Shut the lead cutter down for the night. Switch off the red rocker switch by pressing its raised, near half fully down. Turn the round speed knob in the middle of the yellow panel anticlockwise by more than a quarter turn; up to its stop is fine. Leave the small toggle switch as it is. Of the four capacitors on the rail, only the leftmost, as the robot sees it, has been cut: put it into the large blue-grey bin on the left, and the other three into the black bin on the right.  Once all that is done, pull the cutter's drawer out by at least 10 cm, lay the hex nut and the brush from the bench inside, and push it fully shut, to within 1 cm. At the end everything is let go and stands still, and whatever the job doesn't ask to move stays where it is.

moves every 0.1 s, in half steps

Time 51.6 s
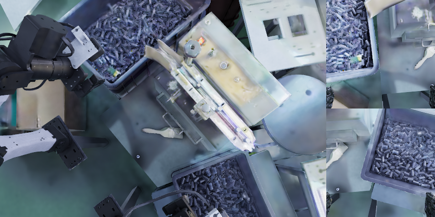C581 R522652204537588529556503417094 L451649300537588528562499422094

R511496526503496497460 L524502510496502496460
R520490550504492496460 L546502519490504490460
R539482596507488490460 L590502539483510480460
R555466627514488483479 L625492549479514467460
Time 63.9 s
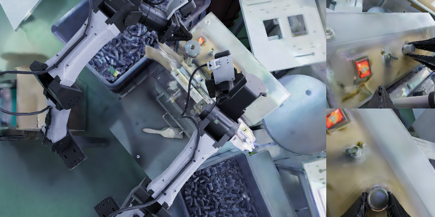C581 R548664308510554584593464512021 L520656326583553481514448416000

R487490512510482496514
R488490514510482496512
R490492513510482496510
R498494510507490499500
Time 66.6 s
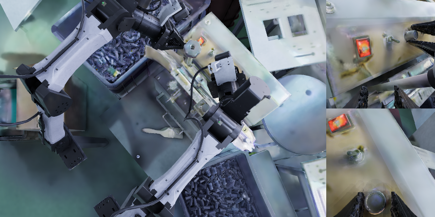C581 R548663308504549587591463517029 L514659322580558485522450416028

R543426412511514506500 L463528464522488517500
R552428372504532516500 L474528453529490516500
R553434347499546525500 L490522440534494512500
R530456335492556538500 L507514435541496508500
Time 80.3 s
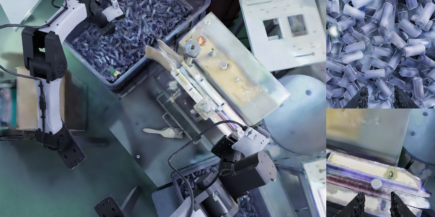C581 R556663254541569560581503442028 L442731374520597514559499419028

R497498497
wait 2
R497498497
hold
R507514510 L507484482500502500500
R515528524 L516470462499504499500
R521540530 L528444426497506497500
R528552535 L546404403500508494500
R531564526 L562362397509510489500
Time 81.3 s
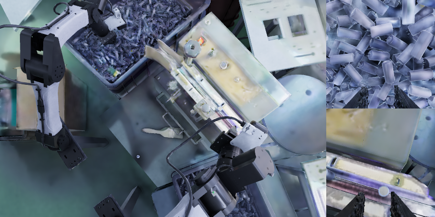C581 R555663257541567562582503443028 L443732362518598506558494419028

R528572518 L566348395513512488500
R522566509497504503500 L560360384512512483500
R518560505496504504500 L556380374509512483500
R517554503496504504500 L554394363506514480500
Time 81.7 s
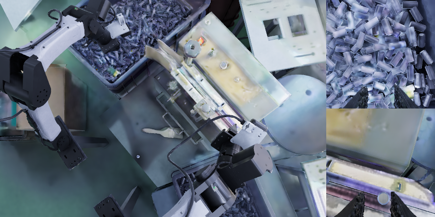C581 R557666259541566563582503443028 L452711343523597511552497414028

R517550503496504504500 L558398361509518478500
R516550502494504506495 L560404357512522475500
R514550503494504506495 L560408354513524473500
R513548502494502506495 L555420358512526472500
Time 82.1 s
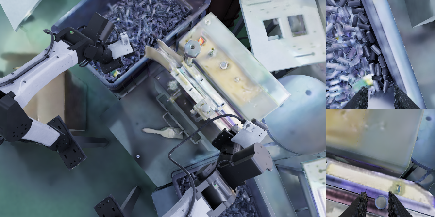C581 R558669259541567562582503442023 L460698320531594512541498409028

R508536500496502504495 L555428367512526469500
R504516499497500503495 L545444396511522471500
R504498499500500500495 L538454422510518473500
R503494500501500499495 L529464458509510478500
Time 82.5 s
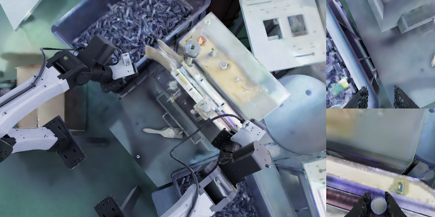C581 R558673259540569560581503442016 L465692304539592512531499405028

R503494500501500499495 L524472479506506480500
R503494500501500499495 L519476490505504482500
R501494499500500500495 L517478492505504485500
R500494500500500500495 L517478492505504485500
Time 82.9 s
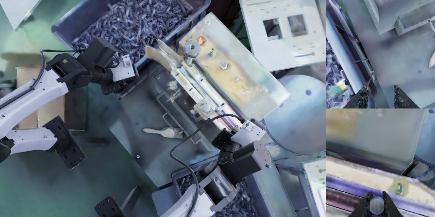C581 R558673259540569561581503442012 L465692303540591512531499405028

R500496500500500500495 L517478492505504485500
R500478500500500500509 L514480492505504487500
R500460500 L511484495504504490500
R499448499 L507492499502502496500
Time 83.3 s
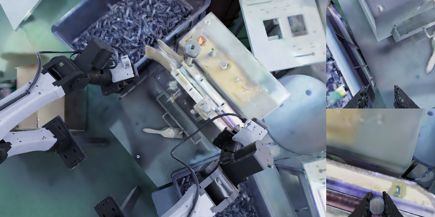C581 R559669260541568561581503442013 L467689302546588513529499404028

R497444497
R497464497
R492492494496500504500
R486518491491500508500
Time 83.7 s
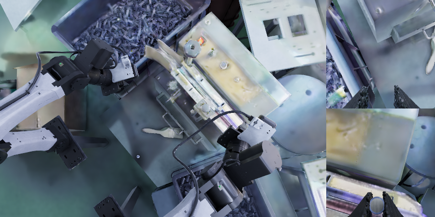C581 R560661261543565563582502442013 L467689302546588513529499404028

R486524491493500510500
R487522490493500510500
R490520490494500508500
R490518493493500507500
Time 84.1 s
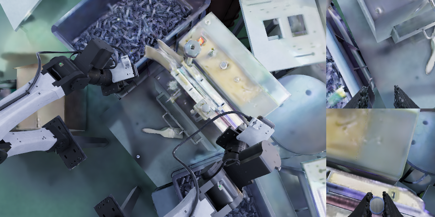C581 R559662260542567562581502442013 L467689302546588513529499404028

R493512496496500504500
R494508497
hold
hold
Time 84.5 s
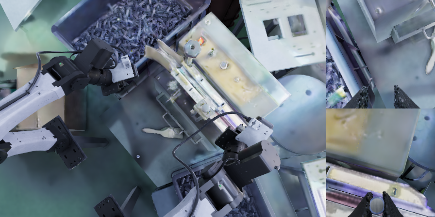C581 R559663260541568560581503442013 L467689302546588513529499404028

hold
R506490477495500491500
R512480455489500486500
R519470416479500476500
R524458380471500467500
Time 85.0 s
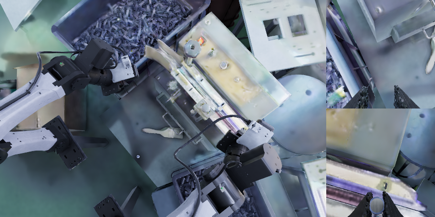C581 R561665254544571556581496442013 L467689302546588513529499404028

R523470351461500468500
R516482343457498472500
R504526354456494486500
R494568367458492502500
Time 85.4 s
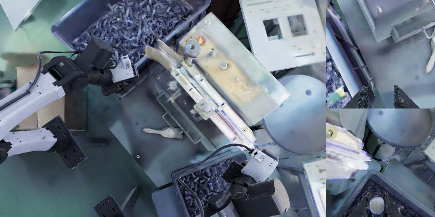C581 R565667231550576540579478443013 L467689302546588513529499404028

R487598382461490515500
R482606392467490521500
R479608401474490525500
R478618405478490529500
